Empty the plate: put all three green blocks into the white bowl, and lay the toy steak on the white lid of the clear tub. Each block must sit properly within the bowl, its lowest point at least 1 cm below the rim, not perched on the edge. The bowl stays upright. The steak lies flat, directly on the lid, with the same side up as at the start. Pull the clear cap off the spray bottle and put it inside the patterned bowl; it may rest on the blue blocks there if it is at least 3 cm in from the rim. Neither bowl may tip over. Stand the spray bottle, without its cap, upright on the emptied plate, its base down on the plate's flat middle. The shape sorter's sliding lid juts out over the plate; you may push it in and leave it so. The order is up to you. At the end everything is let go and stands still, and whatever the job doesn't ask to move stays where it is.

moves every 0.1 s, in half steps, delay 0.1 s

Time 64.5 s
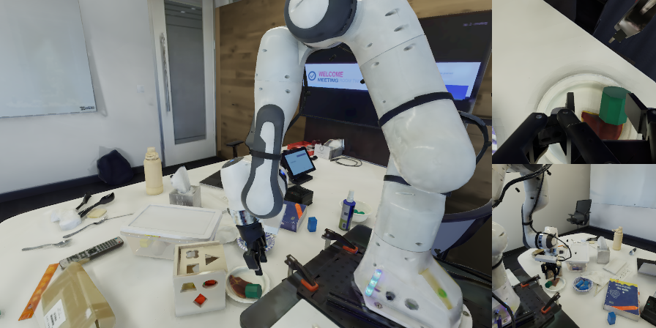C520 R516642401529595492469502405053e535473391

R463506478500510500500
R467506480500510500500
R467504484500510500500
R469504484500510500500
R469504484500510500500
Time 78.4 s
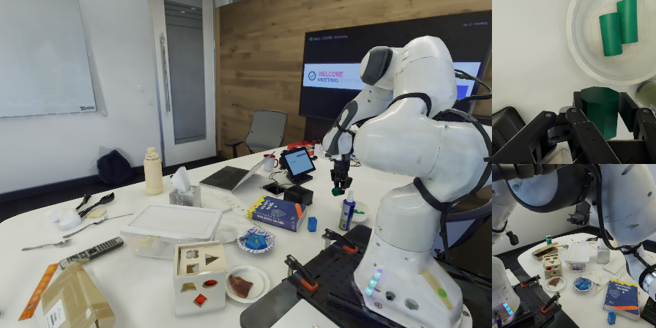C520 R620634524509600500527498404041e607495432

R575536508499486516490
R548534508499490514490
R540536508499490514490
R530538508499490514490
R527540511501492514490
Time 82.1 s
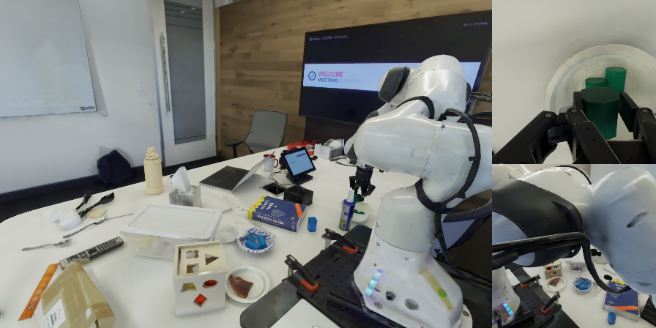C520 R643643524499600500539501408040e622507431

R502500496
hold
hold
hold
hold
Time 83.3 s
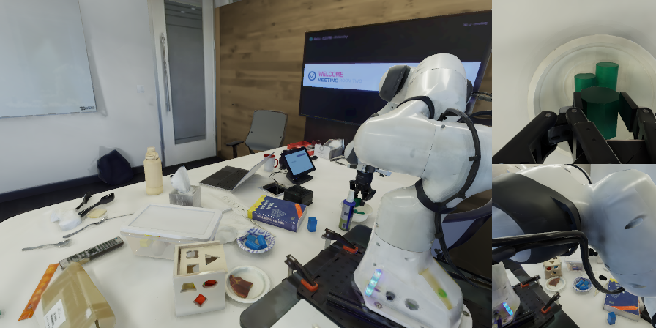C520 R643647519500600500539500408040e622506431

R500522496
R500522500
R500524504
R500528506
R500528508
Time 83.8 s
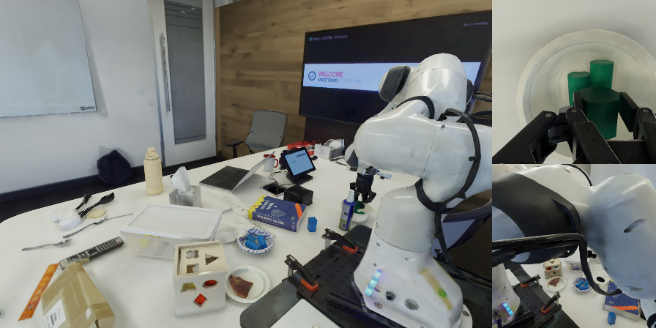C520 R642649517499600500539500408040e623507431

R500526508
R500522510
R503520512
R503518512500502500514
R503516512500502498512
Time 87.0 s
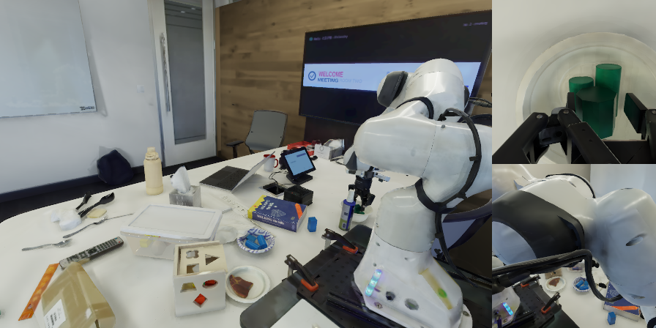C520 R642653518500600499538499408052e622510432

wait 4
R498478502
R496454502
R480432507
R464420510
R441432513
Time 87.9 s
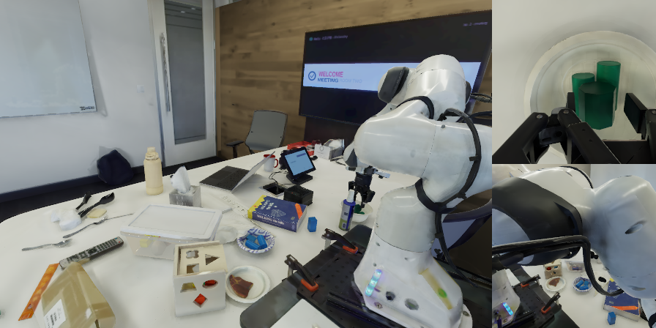C520 R641646520500600500538500408052e621506431

R423450516
R411474518
R405490521
R403498521
R405500521
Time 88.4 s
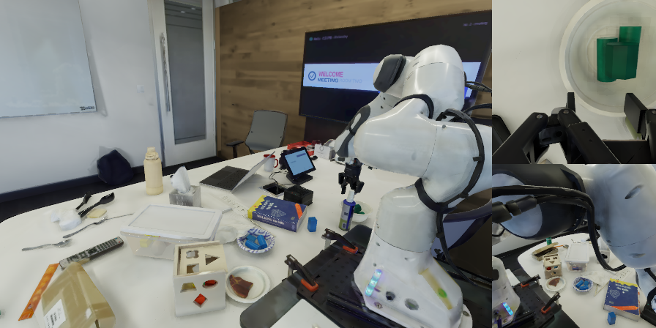C520 R627639523500600500539500408052e616500431

R408500511
R410498502
R411498488500502500535
R413496478500504500535
R418496466502508500532
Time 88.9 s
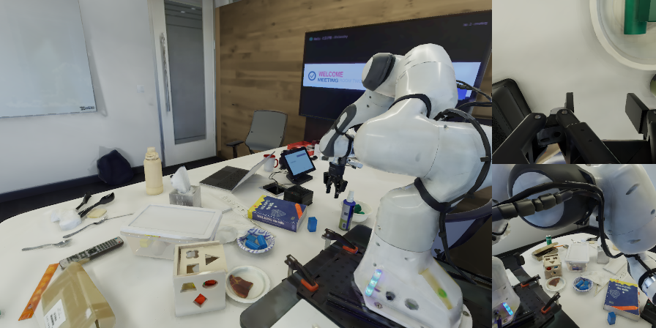C520 R607639523499600498538498408064e608498434

R422494460504512498523
R427494450506514498514
R433494443506514498505
R441494435506514496500
R447494433506514496500
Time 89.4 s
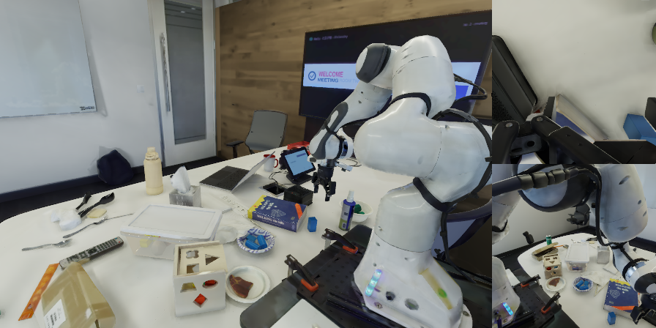C520 R593640514499600497531498405087e602493432

R448492430506514496500
R448492430508512496500
R451490432508512498500
R451490432508512498500
R449490434508512498500
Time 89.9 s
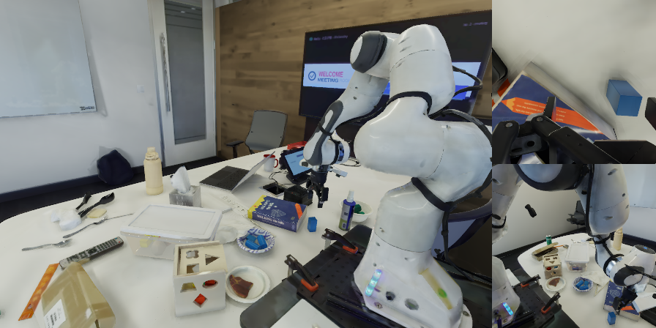C520 R580640498499600497522497403087e595485429

R449488436508512496500
R447488439508512496500
R447488439508512498500
R447488441508512498500
R447488443508514498500
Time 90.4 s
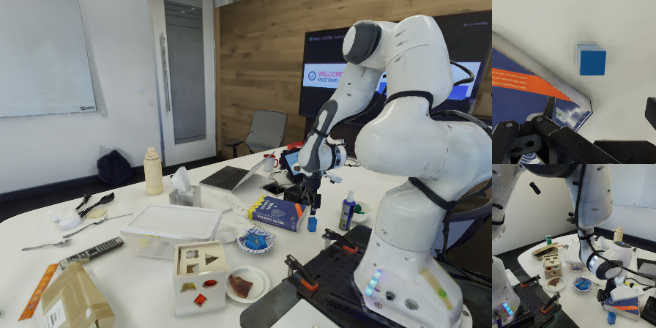C520 R571640484500600497515497401087e588480426

R449488442508514498500
R447488445508512498500
R445488445508512500500
R445488447508512500500
R443488449508512500500
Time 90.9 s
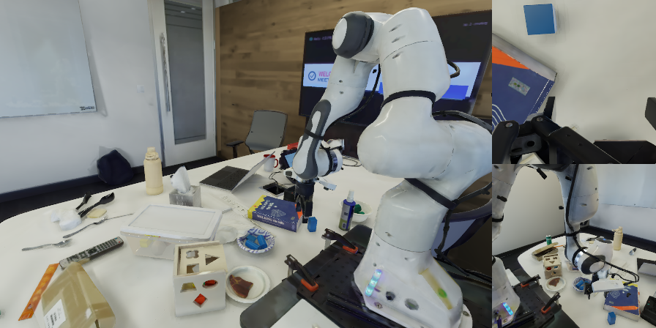C520 R559640468501600497506497400087e578476422

R443488449508512500500
R441488451510512500500
R441488451510514500500
R441488451508514500500
R439488451508514500500
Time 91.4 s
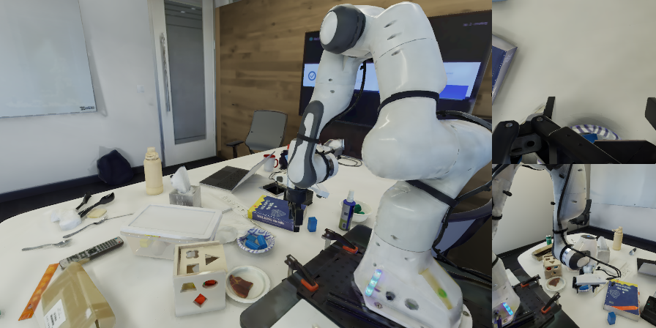C520 R549640455502600498500498400087e568474418

R440488453508514500500
R440488455508516502500
R438488455508516502500
R438490455508514502500
R438490455510514502500
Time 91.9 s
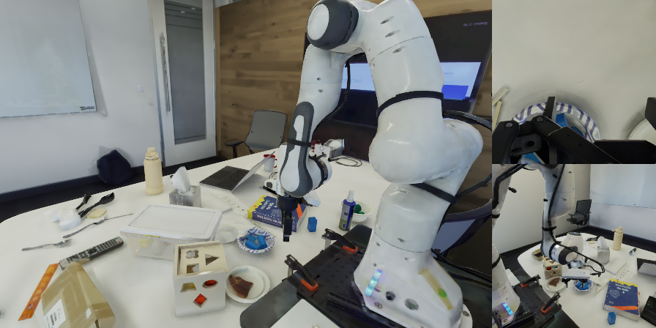C520 R539640440503600497492498400087e557472412

R436490455510514502500
R434490455508514502500
R432490455508514502500
R430490457508514502500
R430490455508516504500
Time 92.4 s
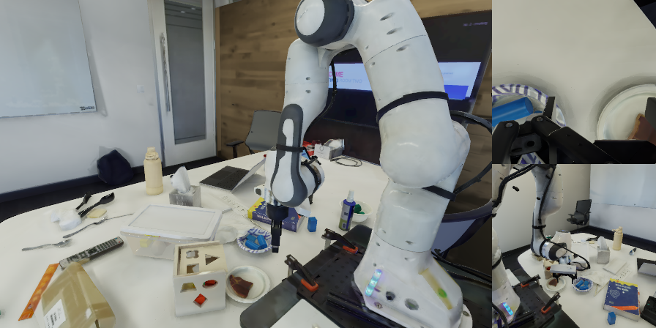C520 R529640426505600498484499401087e547472404

R428492454508516504500
R426494452508514504500
R424502452508514504500
R424508452506514504500
R438510471506512504500
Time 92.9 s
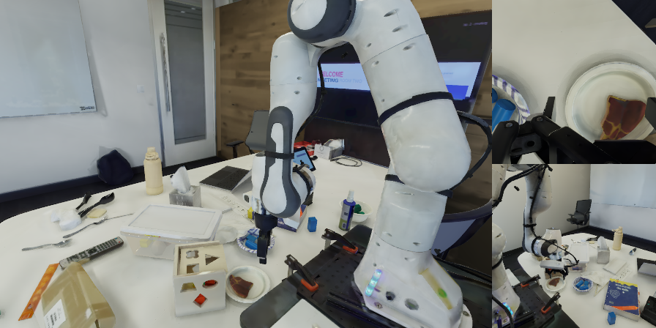C520 R517640411506600499475500403087e539472394

R445520481506510504500
R451528490506510504500
R450534492506510506500
R450536496504508506500
R450536498504506506500
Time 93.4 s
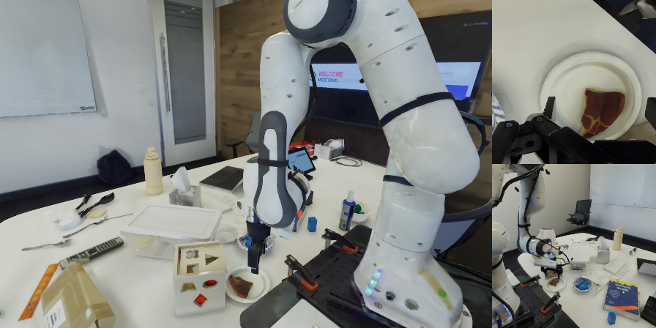C520 R513642404506600499471501404087e534473389

R454534504504506504500
R456530508506504504500
R456528508506504504500
R456526508506504506500
R456526508506504506500
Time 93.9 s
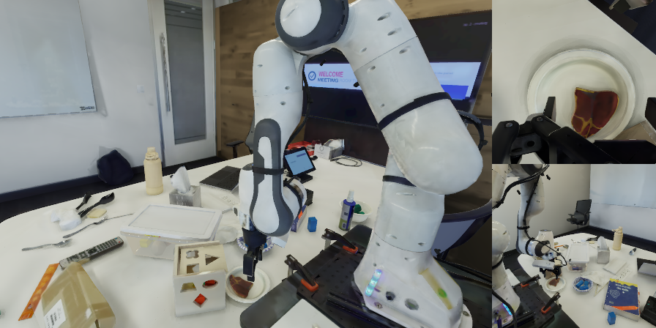C520 R511646401506600499468501405087e530476388

R460524510504504506500
R463522514504504506500
R465518516504502506500
R467514518504502506500
R469512520504502504500
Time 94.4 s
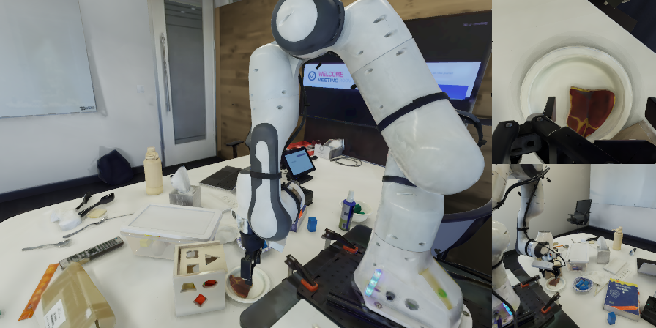C520 R510647400506600499467501405087e528478388

R469512520504502504500
R469512520504502504500
R473512515504500504500
R482510509
R492508504
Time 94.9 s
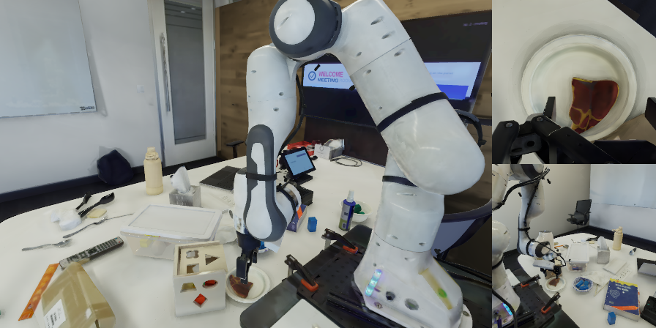C520 R506648402504600501466502406087e527479388

R500504504
R502498504
R504496506
R504494504
R504494504
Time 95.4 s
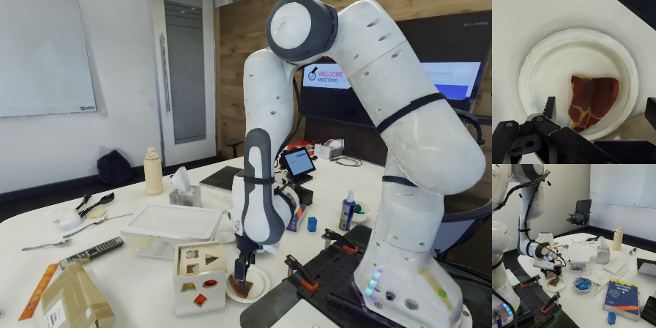C520 R505650402504600501466502406087e526481388

R502494502
R502494500
R502494498
R502494498
R502494498
R502494498
R502496498
R502496498
R504498498
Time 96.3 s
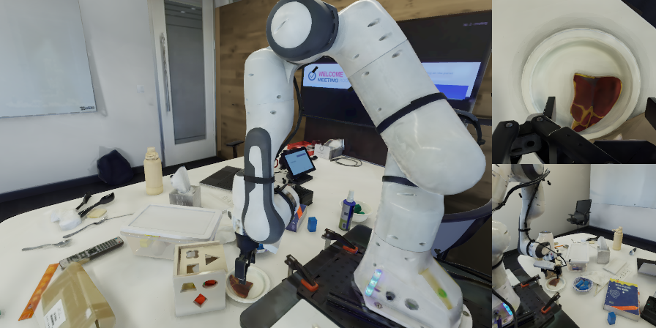C520 R505649403504600501467503406087e526480388

hold
hold
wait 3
R500520500500502500500
R504540500
R504556500
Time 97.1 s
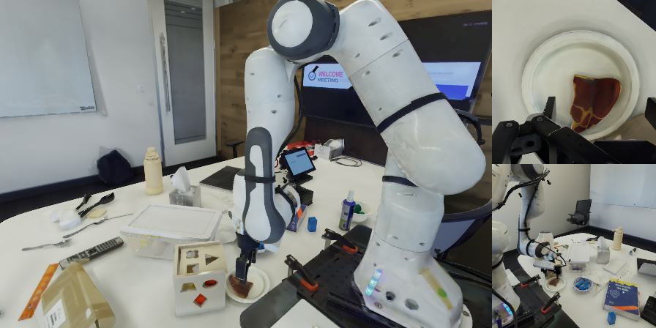C520 R506649402504600501467503406087e526481388

R502568502
R498570504
R492566504
R490560504
R490552504
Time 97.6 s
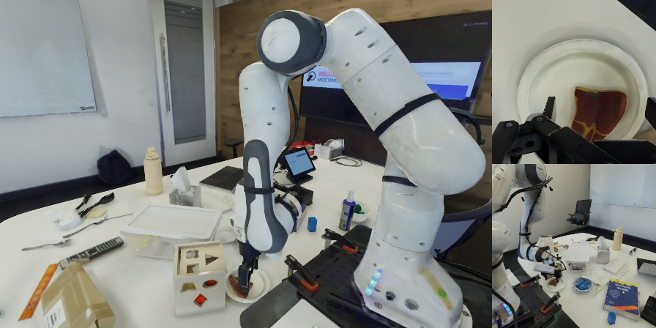C520 R508656402505600502467503406087e522487389

R490546502
R490544502
R492542500
R492540500
R492536498
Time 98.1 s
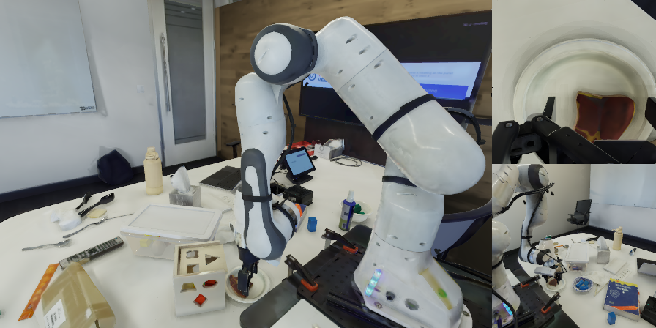C520 R508661403505600502467504406087e519491390

R492530498
R492526498
R492522498
R492520498
R492520496
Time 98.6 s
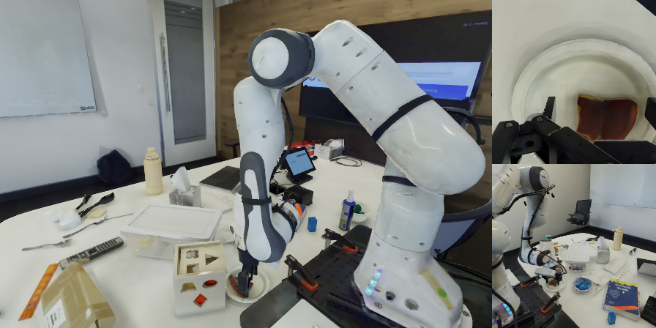C520 R508662403505600502467504406087e518494391

R494518498
R496516498
R496510498
R498504498
hold
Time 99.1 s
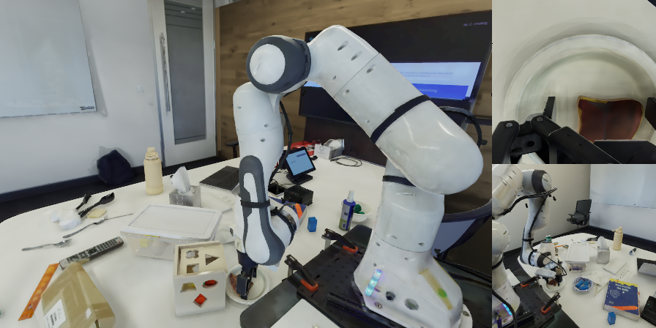C520 R507665403504600501466503406087e518496393

R500498496
R500498496
hold
hold
hold
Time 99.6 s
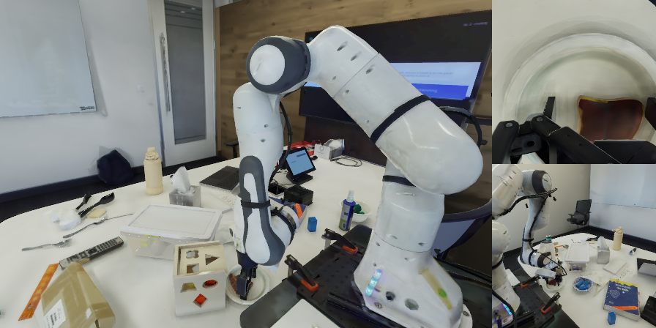C520 R507665403504600501466502406087e518496393

hold
R502498500500502500460
R502498500500502500460
R502498500500502500460
R506500498500500498460
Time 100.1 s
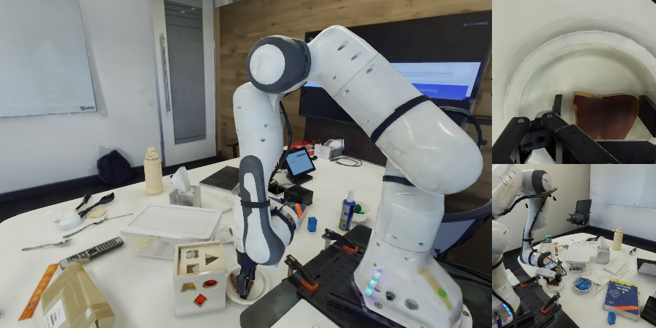C520 R506664403503600502465503406065e518496393

R506500498500500498460
R506500498500500498460
R506500498500500498460
R506500498
R506500498
R506500498
R506500498
R506500498
R504500498
R504500500
R504500500
R504500500
hold
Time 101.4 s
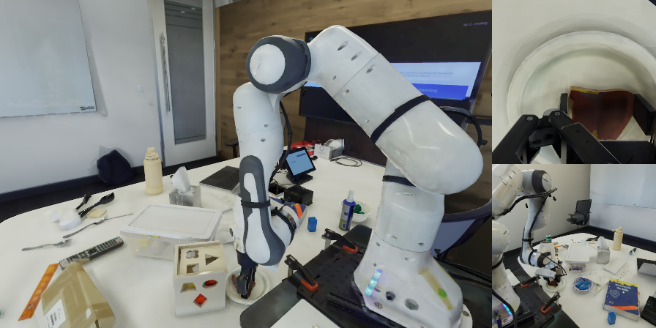C520 R506664402503600501465502406065e518495393

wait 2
R504480500
R502462500
R500434502
R496410506
R491390510
R493378512
R493372510
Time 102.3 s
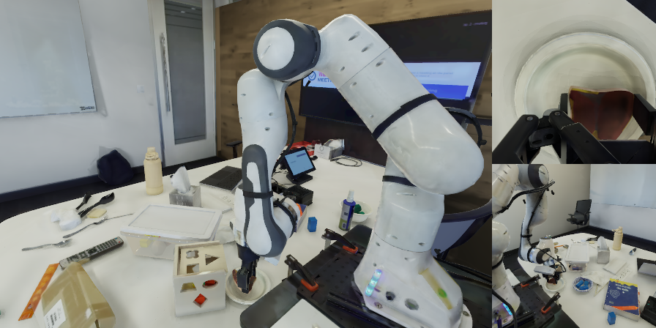C520 R507657402504600501466502406065e522488390

R495372510
R494372508
R494374508
R489378515
R481380519
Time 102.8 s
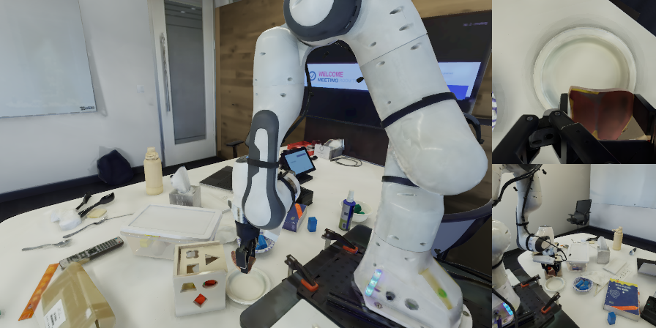C520 R505637404505600501466503406065e535470383

R467390530
R454400540
R442420551
R431438562
R421458570
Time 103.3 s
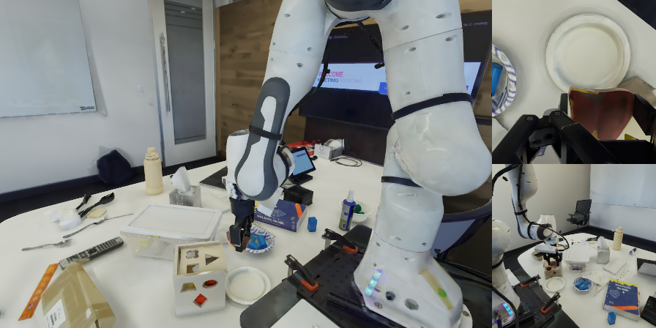C520 R500623408505600501465503406065e545461378

R418474574
R416486580
R416496584
R416502586
R414504584
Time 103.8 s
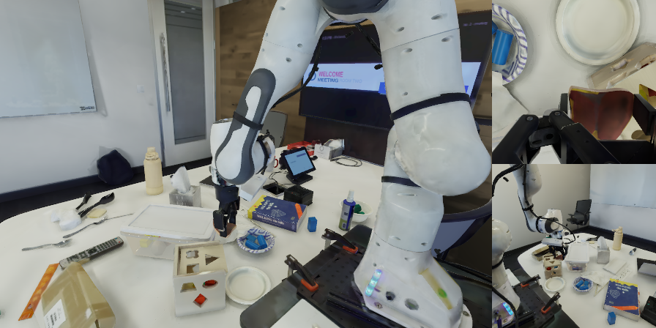C520 R488619418504600501463503407065e544462380

R412504582500494500490
R410504581498494500490
R410504581498494500490
R410504581498494500490
R408506581498494500490
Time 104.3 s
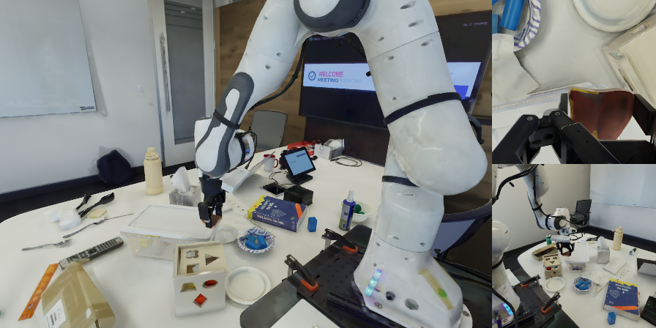C520 R475619430505600502463503407065e537469385

R408506581498494502490
R408512581498494502490
R412516576498494502490
R431516560
R437520553
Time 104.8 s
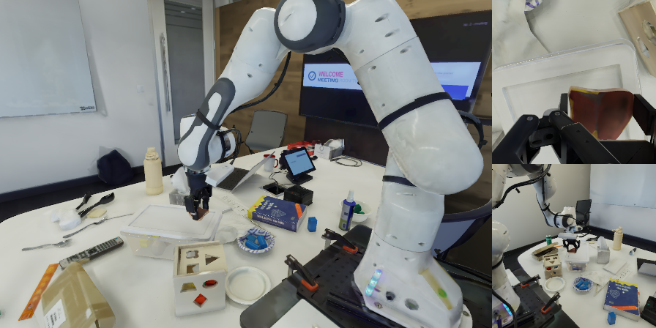C520 R462621442505600502463504407065e531476390

R444522547
R446520545
R452516540
R458514536
R462512532
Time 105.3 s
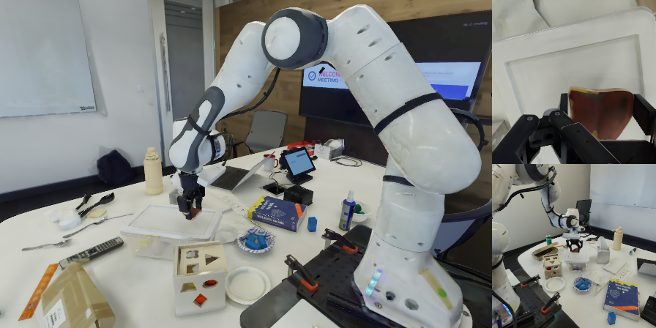C520 R456624448505600502463504407065e526484394

R465510528498494502490
R467510526498494502490
R469508524498494502490
R471508523496496502490
R475506523
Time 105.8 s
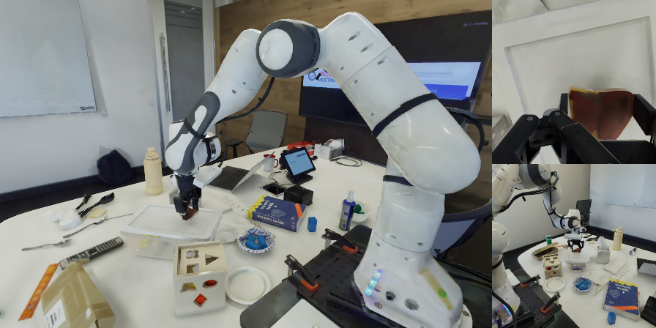C520 R452627450505600503464504407064e524488395

R479504521
R481500517496496502490
R483498513498494502490
R485496511498494502490
R486496509498494502490
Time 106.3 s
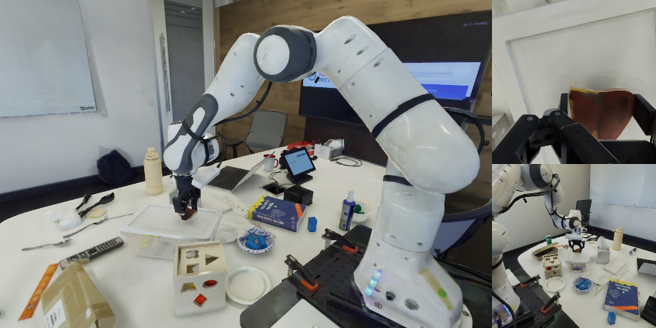C520 R451628452505600502463504407064e523490396

R487496511498494502490
R488496509
R492498506
R496500504
hold
